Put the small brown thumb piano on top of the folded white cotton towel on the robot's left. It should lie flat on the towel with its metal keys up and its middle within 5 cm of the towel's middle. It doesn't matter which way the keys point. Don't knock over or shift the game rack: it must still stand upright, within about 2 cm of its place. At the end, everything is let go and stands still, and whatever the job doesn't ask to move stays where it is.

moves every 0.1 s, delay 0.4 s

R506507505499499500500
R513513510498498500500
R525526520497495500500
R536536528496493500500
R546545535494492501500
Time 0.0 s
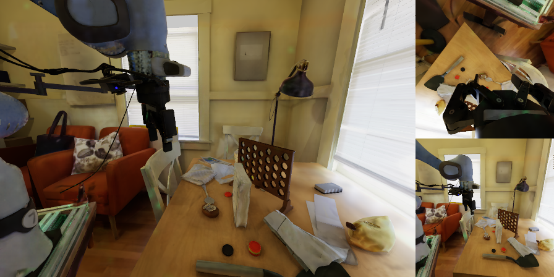C513 R470531349501599514436490576088e362433299

R553551539493490501500
R555552539493490502500
R554551538493490502500
R550546534494491502500
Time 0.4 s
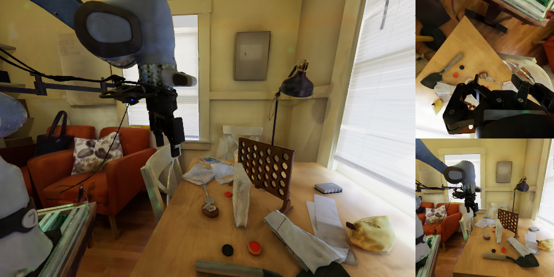C513 R473536352502599512434492575088e367430301

R546540531494492501500
R540533525495493500500
R535526521496493499500
R528519516497495499500
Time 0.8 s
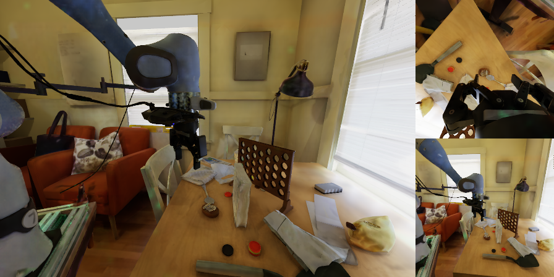C513 R487552364501600506428496569088e394426315

R523513512498495499500
R516507508498496499500
R511503505499497499500
R508500503
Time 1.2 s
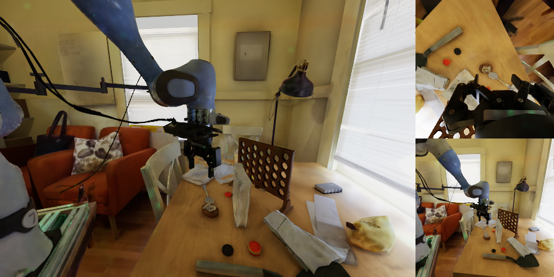C513 R496562371499600502424498565088e410429325

R506499502
R505498501
R505499501
R504499501
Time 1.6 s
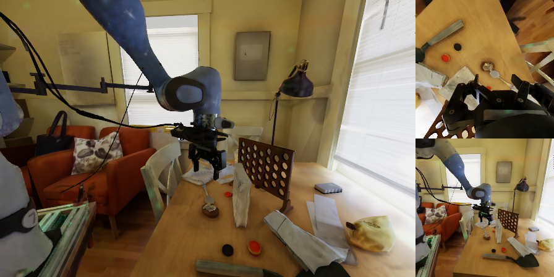C513 R500565374499600501423499564088e415431328

R503500501
hold
hold
hold
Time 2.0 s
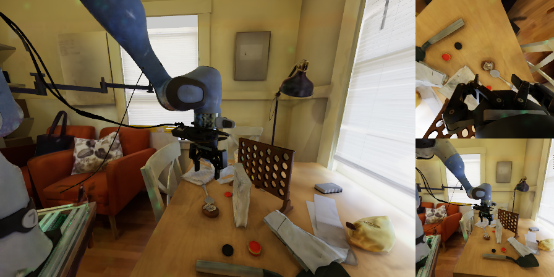C513 R500565374500600501422499563088e415431329

hold
hold
hold
R503510502
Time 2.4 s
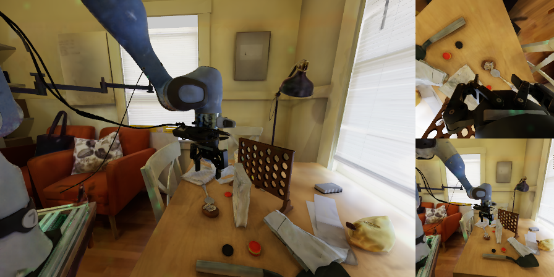C513 R501565374500600500422500562088e416431329

R506521504500499500500
R507535504
R507546505
R506543504499499501500
R505545503
R504545503
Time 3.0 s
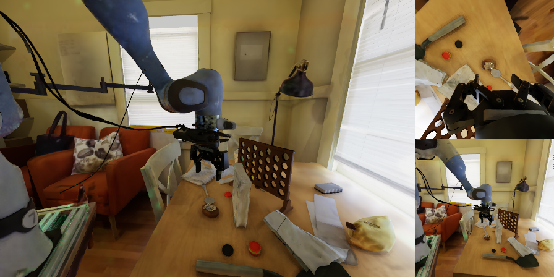C513 R502567374500600500421500562088e417432330

R503541502
R502537502
R502532502
R503527502
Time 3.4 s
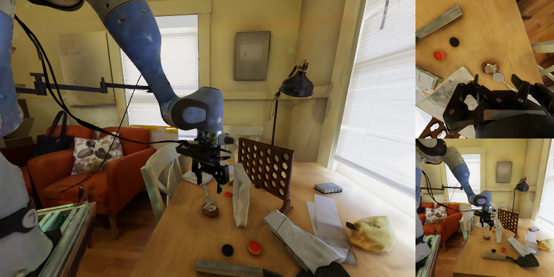C513 R503580375500600499421500561088e425436335

R503519502
R502516501
R501514501
R500513500
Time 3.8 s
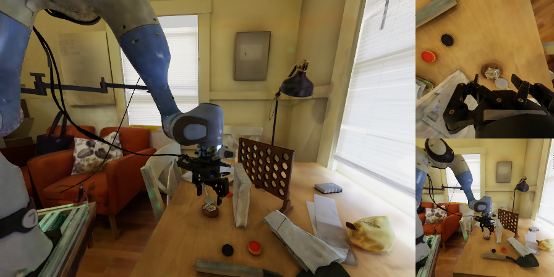C513 R503591375500600499420501560088e432441339

R500512500
R500508500
R500507500
R500507500
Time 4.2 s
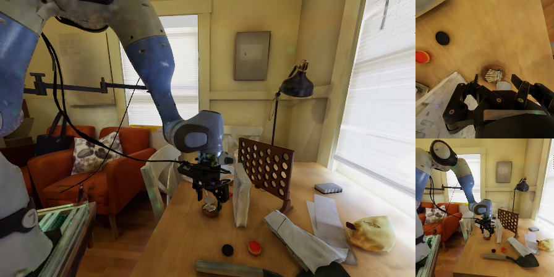C513 R503597375500600498420501560088e435444341

R499509500
R499508500
R499506500
R500503500
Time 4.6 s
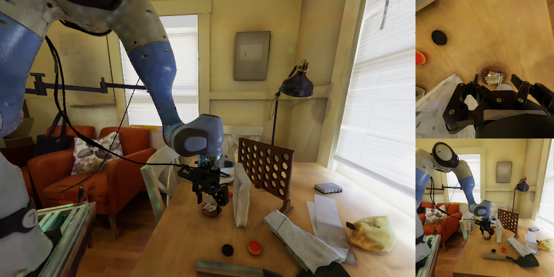C513 R503599375500600498420501560088e437446342

hold
hold
hold
hold
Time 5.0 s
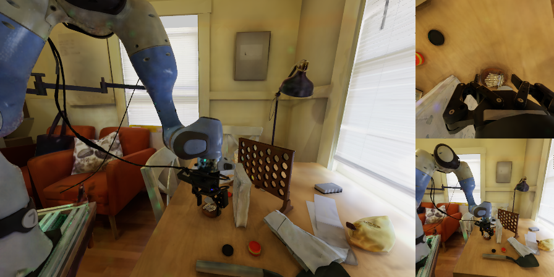C513 R503601375500600498420501560088e438447343

hold
hold
hold
hold
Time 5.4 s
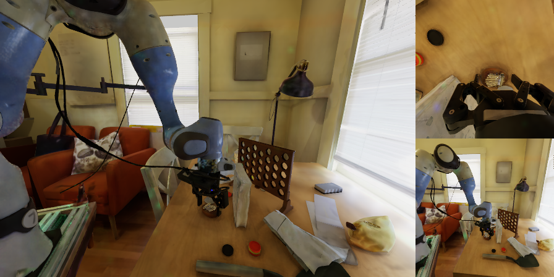C513 R503602375500600499420500561088e438447343

R499500500500500500460
R499500500500500500460
R499500499500500500460
R499500499500500500460
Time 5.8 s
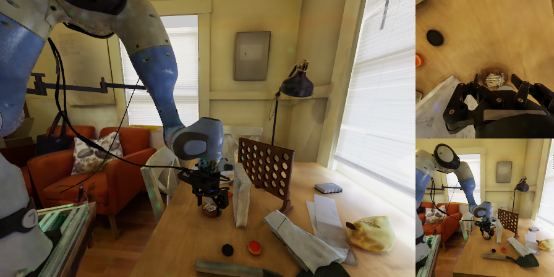C513 R503602375500600499421500561088e438447343

R499500499500500500460
R499500499500500500460
R499500499500500500460
hold
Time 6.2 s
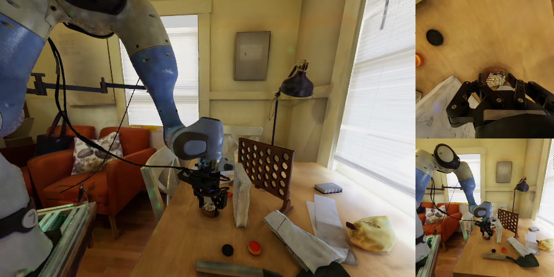C513 R503602375500600500421500561072e438447343

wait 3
R498490497
R497480496
R497466494
R497453494
R494439499
R491429505
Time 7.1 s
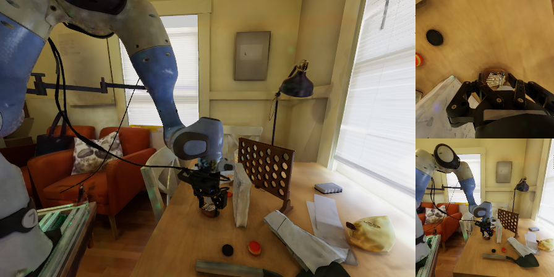C513 R503601375500600500421500561072e438447342

R486439527
R482453549
R478472566
R479486575
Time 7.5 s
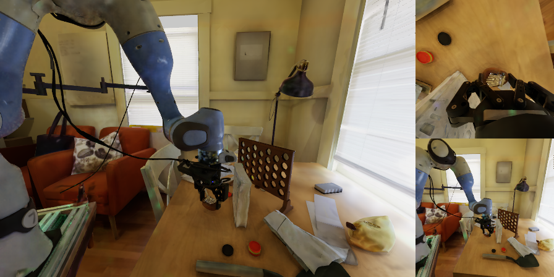C513 R504594375501600501421500561072e434443340

R483496576497502501490
R489502575496502501490
R494507574496502500490
R497510575496502500490
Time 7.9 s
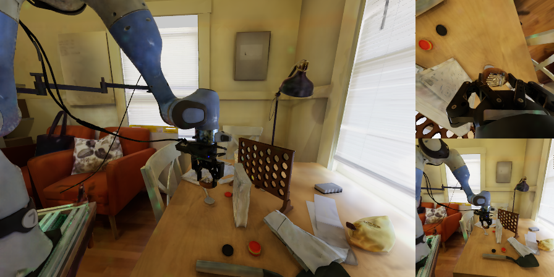C513 R499578389500600502420499560072e425437339

R497513576496502500490
R496514576496502500490
R497514573495502500490
R497514569495502500490
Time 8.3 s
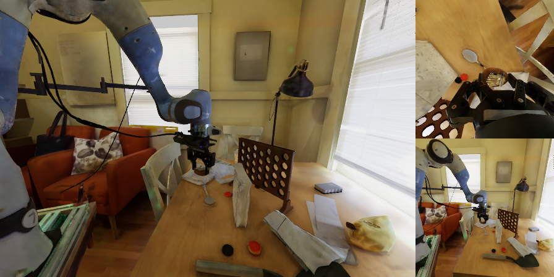C513 R493578412500600503420498559072e425440346

R500519556495503499490
R502524544496503499490
R505531527496502499490
R507536515495502499490
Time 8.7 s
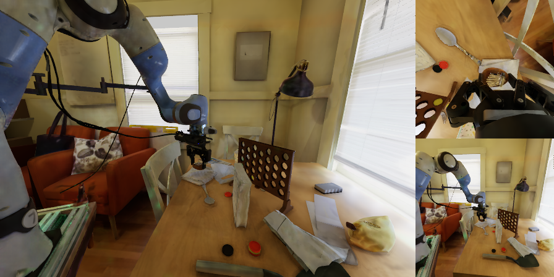C513 R489581432499600504419497559072e428447356

R508532508496502498490
R508527506496502498490
R508516505497502497490
R508507505498502497490
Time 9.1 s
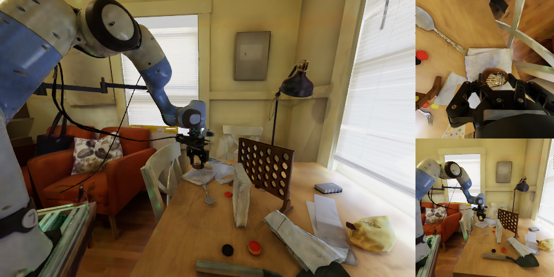C513 R486588447498600503420497559072e430456365

R507500505498502497490
R507498504498502497490
R506499503498502497490
R505499502497502497490
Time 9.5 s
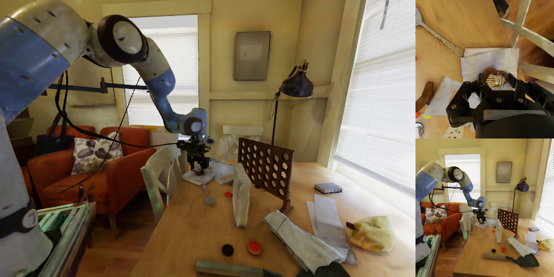C513 R486596447497600501420497560072e433461368

R504500502498501497490
R502501501
hold
hold
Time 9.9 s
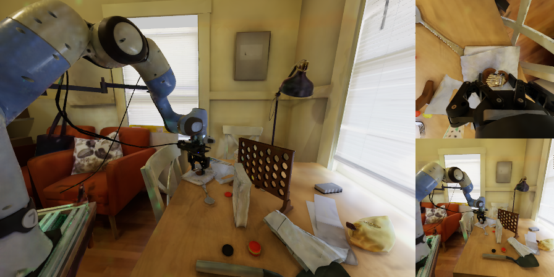C513 R487596448498600501420497560072e433462369

hold
hold
hold
hold
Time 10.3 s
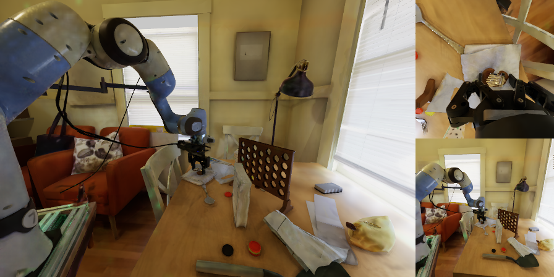C513 R488596449500600500421500561072e433462369

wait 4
R499499499499500501517
R499499500499500501517
R500499500500500500517
R500499501500500500510
hold
